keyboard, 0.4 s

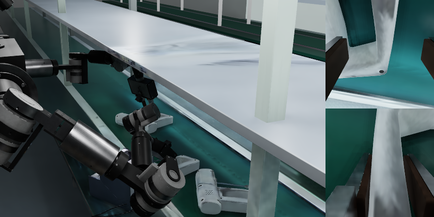R 34 704 1381, 50 73 46, 68 0 -73, 21. L -66 648 1854, 23 94 23, -70 0 71, 49. Camera 730, 0 33 94, 100 0 0

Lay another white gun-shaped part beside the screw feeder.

R> a1 r11 x21
